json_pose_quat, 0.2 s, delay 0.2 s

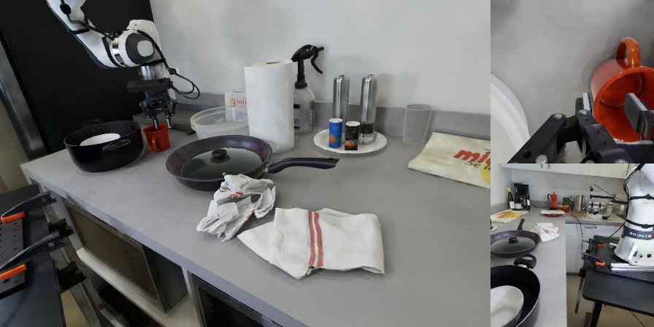R 595 338 91, -2 0 -100, -80 59 1, 39. Camera 265 -664 398, 50 75 -44, 80 -59 -9
{"arm": {"position": [0.595, 0.338, 0.091], "rotation": [0.010, 0.450, -0.893, -0.003], "gripper": 0.039}}

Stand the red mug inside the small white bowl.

{"arm": {"position": [0.607, 0.340, 0.067], "rotation": [0.000, 0.450, -0.893, 0.001]}}
